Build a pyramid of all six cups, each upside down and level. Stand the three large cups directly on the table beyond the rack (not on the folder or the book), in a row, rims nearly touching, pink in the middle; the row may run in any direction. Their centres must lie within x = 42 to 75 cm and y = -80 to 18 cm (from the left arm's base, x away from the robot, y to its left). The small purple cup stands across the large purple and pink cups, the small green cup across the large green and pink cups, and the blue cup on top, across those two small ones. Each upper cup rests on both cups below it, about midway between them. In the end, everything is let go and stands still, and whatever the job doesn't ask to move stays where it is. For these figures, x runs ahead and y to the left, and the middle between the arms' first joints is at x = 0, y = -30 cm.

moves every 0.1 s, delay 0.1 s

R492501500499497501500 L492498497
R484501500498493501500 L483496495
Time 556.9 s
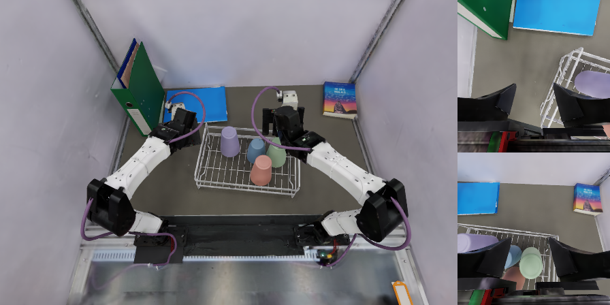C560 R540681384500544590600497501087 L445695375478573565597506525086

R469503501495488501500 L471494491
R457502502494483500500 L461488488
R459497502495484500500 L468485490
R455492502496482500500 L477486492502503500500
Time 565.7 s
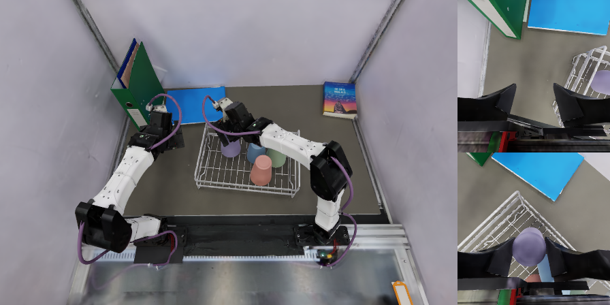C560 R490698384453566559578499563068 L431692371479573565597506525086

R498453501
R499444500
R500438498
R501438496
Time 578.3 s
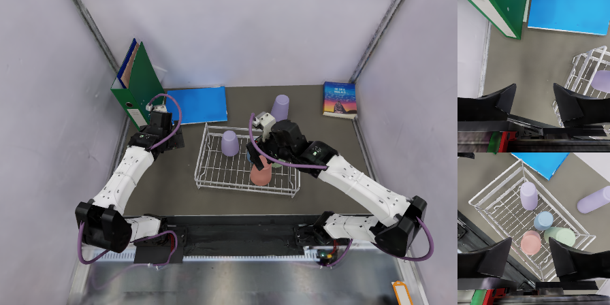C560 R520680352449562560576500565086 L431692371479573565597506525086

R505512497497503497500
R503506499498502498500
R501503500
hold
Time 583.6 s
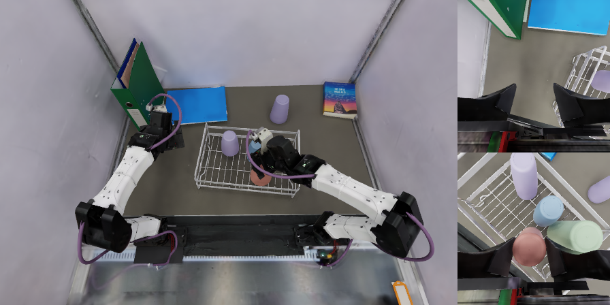C560 R521699350453565559578499563068 L431692371479573565597506525086

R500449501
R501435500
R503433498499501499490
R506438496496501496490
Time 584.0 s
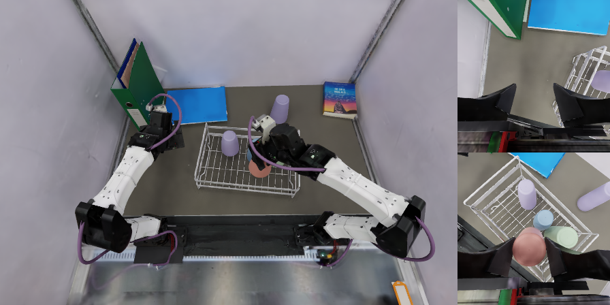C560 R520679352450560563578500563058 L431692371479573565597506525086

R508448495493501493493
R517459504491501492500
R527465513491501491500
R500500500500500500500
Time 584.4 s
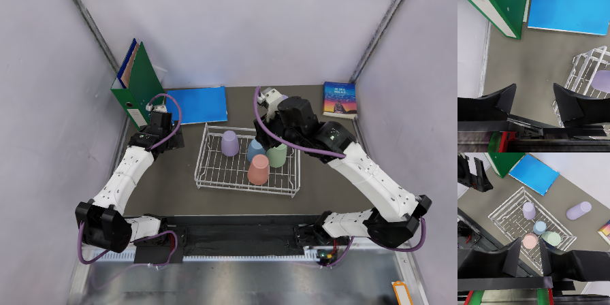C560 R520653355448556564578500562041 L431692371479573565597506525086

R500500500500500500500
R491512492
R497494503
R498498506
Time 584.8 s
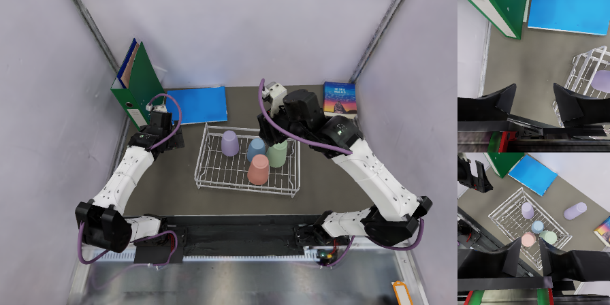C560 R522650355448556564578500563041 L431692371479573565597506525086

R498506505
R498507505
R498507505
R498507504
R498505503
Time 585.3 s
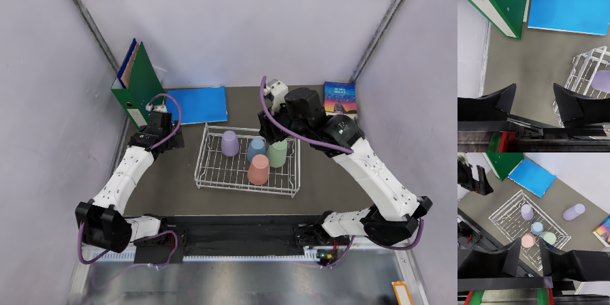C560 R522650355448556565578500563041 L431692371479573565597506525086

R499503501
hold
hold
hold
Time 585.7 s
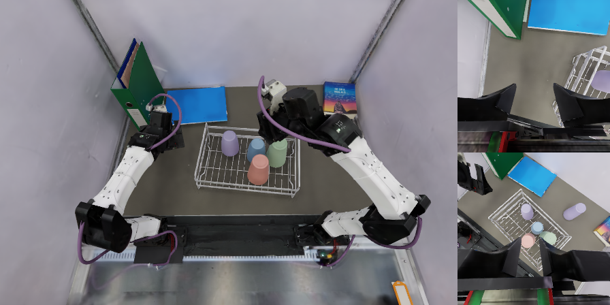C560 R521650356449557564578500562041 L431692371479573565597506525086

R499510499499501499540
R497519498499501498540
R496533496498502497535
R497541494498503497507
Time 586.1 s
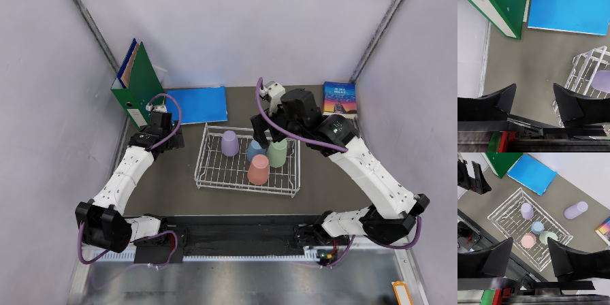C560 R521654356450559564579501561081 L431692371479573565597506525086

R496537492499503498505
R495532493501503500500
R495526496502503501500
R495523496502503500500
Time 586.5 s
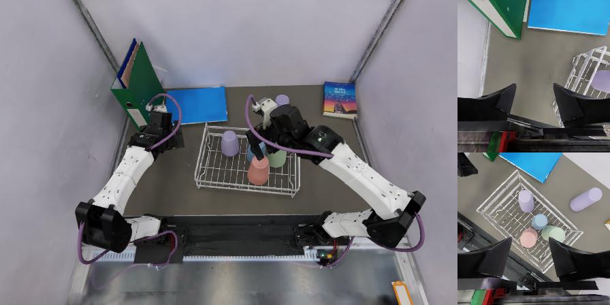C560 R520669354454565561580500560086 L431692371479573565597506525086

R496518497502503500500
R496512498502502501500
R498510498502502501500
R499508497
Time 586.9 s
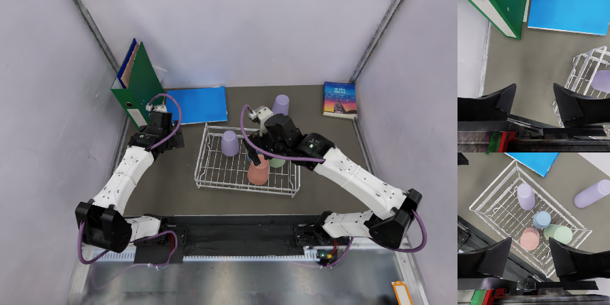C560 R519677353456566561581500558086 L431692371479573565597506525086

R499507496
R499506496
R499505496
R499506497
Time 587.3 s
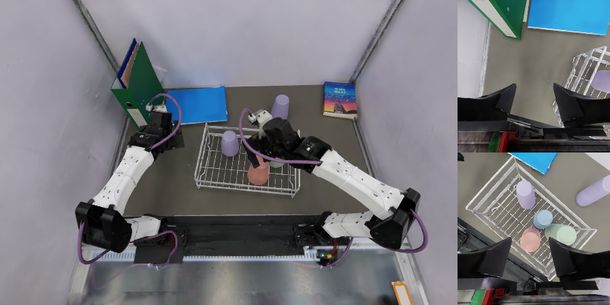C560 R518680353456566561582501557086 L431692371479573565597506525086

R499505496
R500503496
R501500497
R501497497
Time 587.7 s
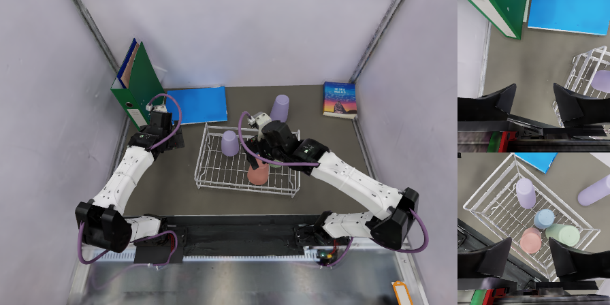C560 R518682352456566561582501557086 L431692371479573565597506525086

R501497497
R502498497
R502498496
R502498497
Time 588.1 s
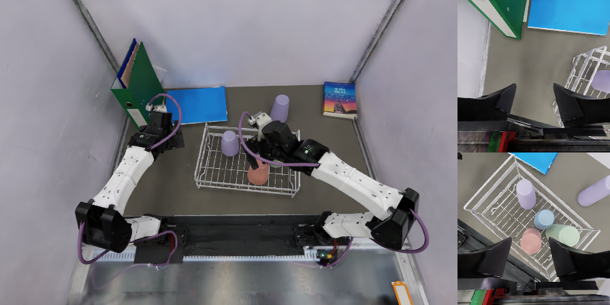C560 R518682352456565562582501557086 L431692371479573565597506525086

R501499498
hold
R500502500
R500502500
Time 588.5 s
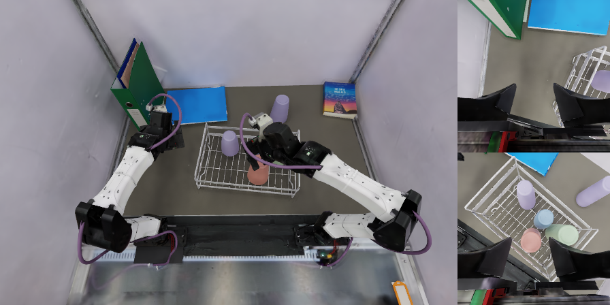C560 R518681352456564563582500557086 L431692371479573565597506525086

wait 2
R500510500499500499500
R500518500
R500528500499500498500
R500529500
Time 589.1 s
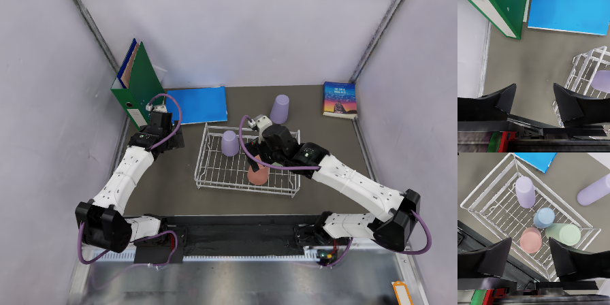C560 R519685351457566562582499557086 L431692371479573565597506525086

R498523502
R497517503
R496511504503499502500
R497508504503499502500
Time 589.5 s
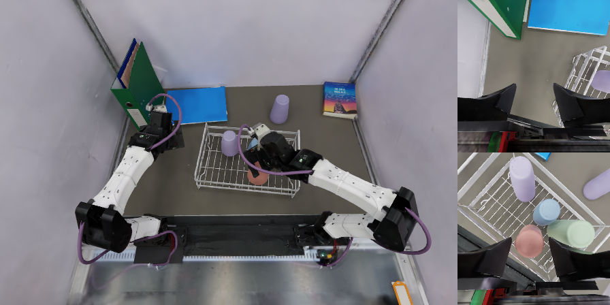C560 R519695351459568561582498557086 L431692371479573565597506525086

R497506503502500502500
R498503503
R498503502
R499504502
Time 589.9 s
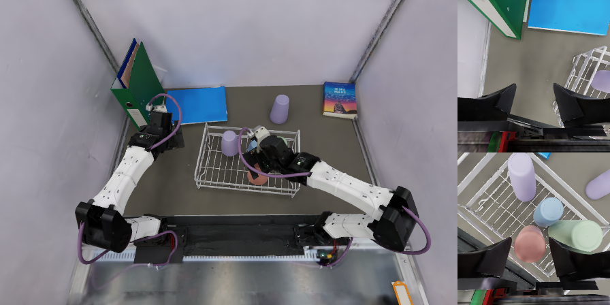C560 R519698351458567562582499557086 L431692371479573565597506525086

R499506501
R499505502
R499502502
hold
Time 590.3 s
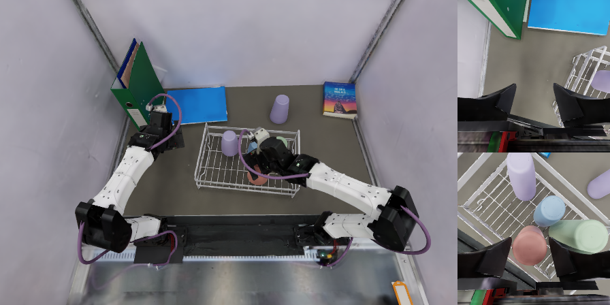C560 R519700351458566562582499557086 L431692371479573565597506525086

hold
hold
hold
hold
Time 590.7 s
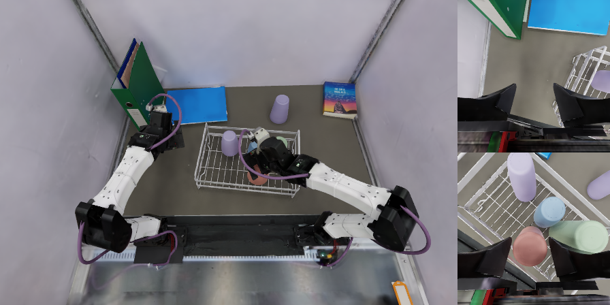C560 R518700351458566562582499557086 L431692371479573565597506525086

R501500500500499500460
R501501500500499500460
R501501500500500500465
R501500500500499500473
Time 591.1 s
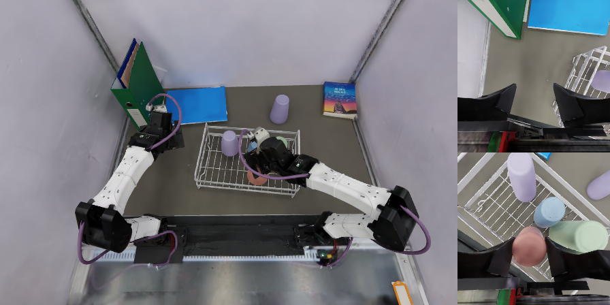C560 R518700351457565563582499557068 L431692371479573565597506525086

R501500500500499500473
R501501500500499500473
R500500499
hold
R499493499
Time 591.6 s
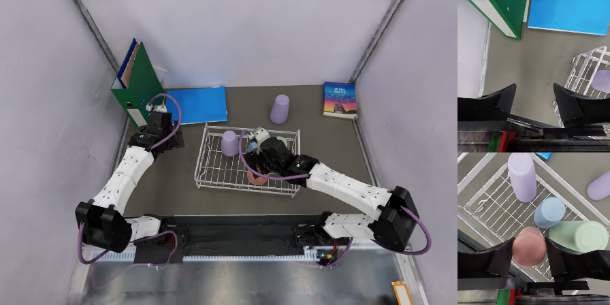C560 R518700351457565563582499557069 L431692371479573565597506525086

R500485499
R500466499
R500447500
R498425501
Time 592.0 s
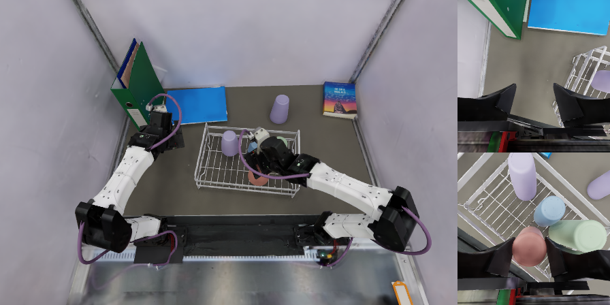C560 R519697351458566562581498558069 L431692371479573565597506525086

R498417501
R505422501
R510430503496501496490
R522441511495500494490
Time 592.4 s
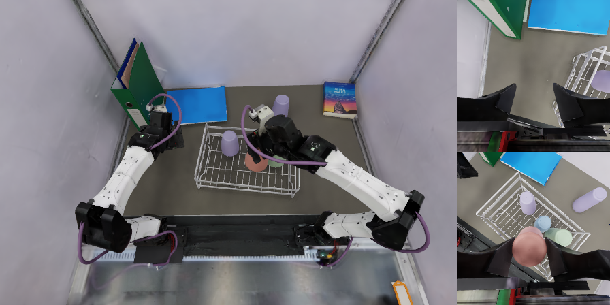C560 R517670353454560565582500558069 L431692371479573565597506525086

R531447518495500494490
R536462522495499495490
R534474521495498495490
R528483519495495496490
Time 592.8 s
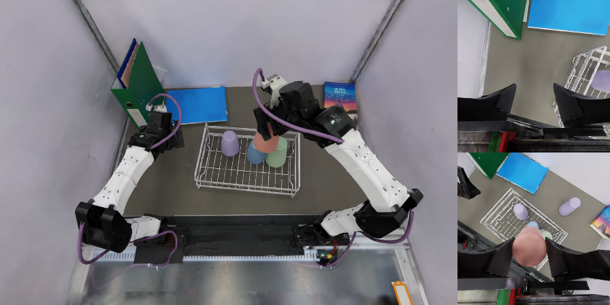C560 R526651362458561567584499554069 L431692371479573565597506525086

R518490512495495497490
R517491515496494498490
R519491518497495499490
R523489525498495500490
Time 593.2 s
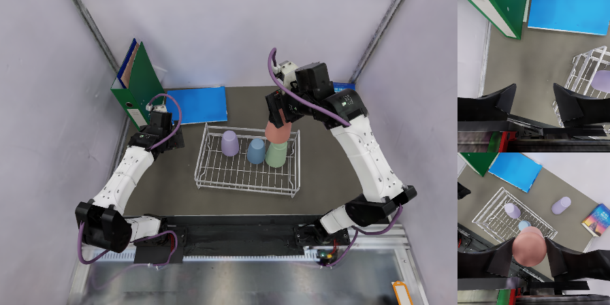C560 R534648369459565564584498555069 L431692371479573565597506525086

R519492521499496501490
R518497521499495501490
R517500521499495501490
R520498528500495502490
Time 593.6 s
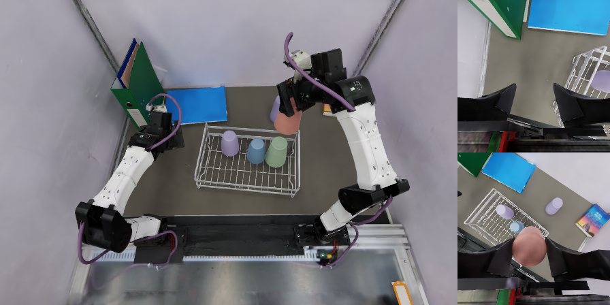C560 R543647377460566563584499554069 L431692371479573565597506525086

R517498524500496501490
R516503524500495501490
R515506523500495502490
R518508528501495502490
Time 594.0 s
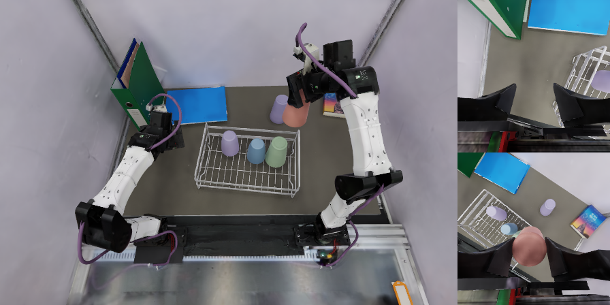C560 R551649386460567563584499555069 L431692371479573565597506525086

R515505525501496502490
R513508527502496502490
R511509528504496502490
R513513532504496503490
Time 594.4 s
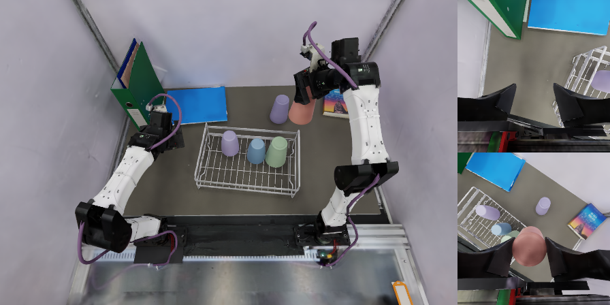C560 R558654393460568561584500555069 L431692371479573565597506525086

R510512528504497503490
R510521530502497502490
R508527530501496502490
R510530532502496502490
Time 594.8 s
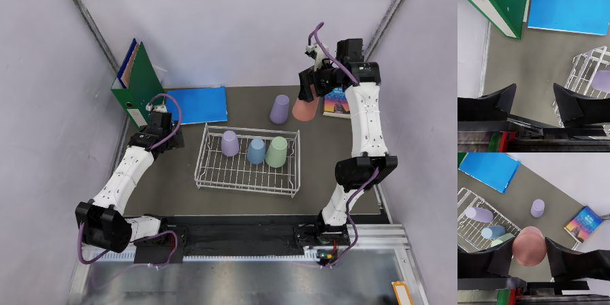C560 R563659400459567562583499555069 L431692371479573565597506525086

R507525528502497503490
R508528527502498502490
R505528527503497503490
R505533528503497503490
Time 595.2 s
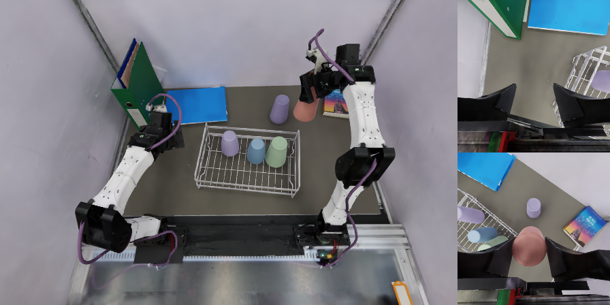C560 R567668406459568561583500556069 L431692371479573565597506525086

R504528525502497503490
R502531524502498502490
R500532523503497502490
R499537523503497502490
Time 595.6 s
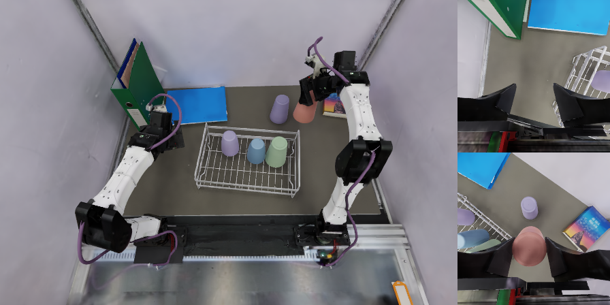C560 R570679412458568561583500556069 L431692371479573565597506525086

R499530521503498503490
R499532521503498503490
R498534520504498503490
R497536519504498503490
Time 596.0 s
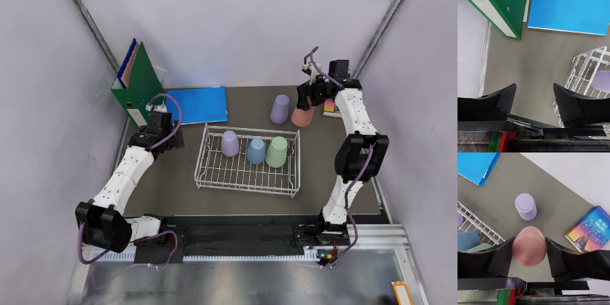C560 R570690415458568560582500557069 L431692371479573565597506525086

R496530517503498502490
R496526516503498502490
R495520514503498502490
R494519512503498502490
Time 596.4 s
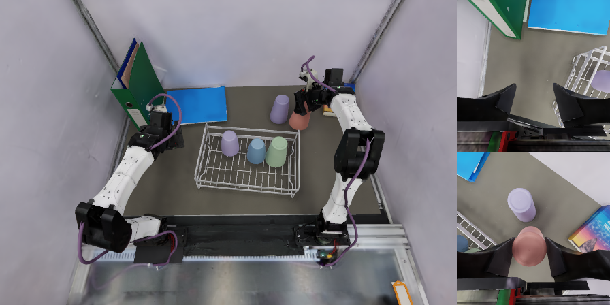C560 R570700418458567561582500557069 L431692371479573565597506525086

R494519510502499502490
R494518509501499502490
R495516508
R495513508
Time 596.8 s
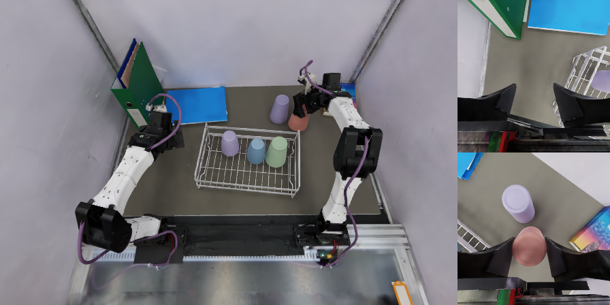C560 R570705420458567562582499557069 L431692371479573565597506525086

R495513506
R495511505
R494512505
R494512505
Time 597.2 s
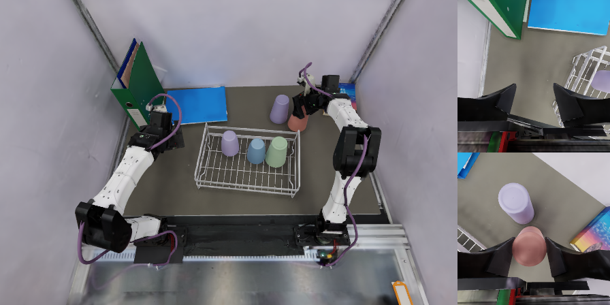C560 R570708421458566562582499557069 L431692371479573565597506525086

R494511504
R494509503
R494507503
R494506503
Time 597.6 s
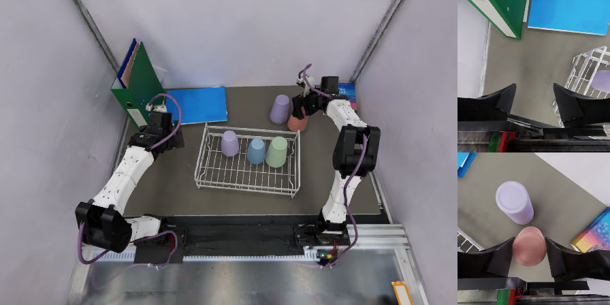C560 R570709421458566562582499557069 L431692371479573565597506525086

R494506502
R494505502
R494502501
R494499500
